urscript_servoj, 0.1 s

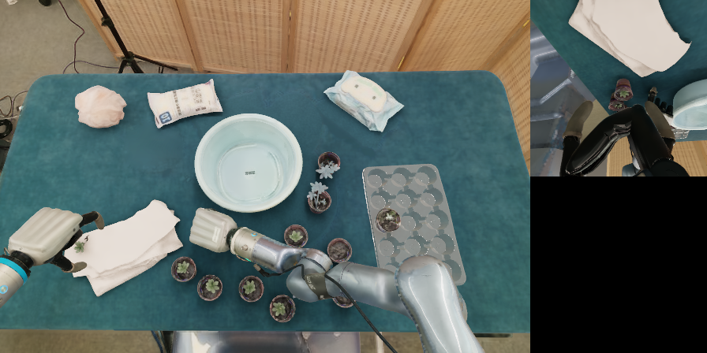R joints 70 -115 27 -57 -82 18 -45, 400 97 16, -7 3 -100, 33 95 1, 33, tips -18 96 118, -36 123 142, -29 81 87, -42 78 75, -55 82 61. L joints -8 -50 -39 -105 91 16 -2, 360 326 177, -18 -50 -85, 94 -33 0, 68, tips 33 80 127, 49 138 137, 46 76 89, 53 76 66, 69 76 56. Camera 209 -26 859, 37 0 -93, -6 -100 -2
servoj([1.2240, -2.0096, 0.4702, -1.0019, -1.4253, 0.3097, -0.7782]) # right
rq_move(173) # right
set_thumb([-0.018, 0.096, 0.118]) # right
set_index([-0.036, 0.123, 0.142]) # right
set_middle([-0.029, 0.081, 0.087]) # right
set_ring([-0.042, 0.078, 0.075]) # right
set_little([-0.055, 0.082, 0.061]) # right
servoj([-0.1411, -0.8659, -0.6805, -1.8355, 1.5908, 0.2862, -0.0392]) # left
rq_move(73) # left
set_thumb([0.033, 0.080, 0.127]) # left
set_index([0.049, 0.138, 0.137]) # left
set_middle([0.046, 0.076, 0.089]) # left
set_ring([0.053, 0.076, 0.066]) # left
set_little([0.069, 0.076, 0.056]) # left

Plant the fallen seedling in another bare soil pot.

servoj([1.2458, -2.0018, 0.4356, -1.0079, -1.3733, 0.3357, -0.7861]) # right
rq_move(209) # right
set_thumb([-0.017, 0.098, 0.113]) # right
set_index([-0.035, 0.117, 0.140]) # right
rq_move(58) # left
set_thumb([0.033, 0.081, 0.127]) # left
set_index([0.049, 0.137, 0.137]) # left
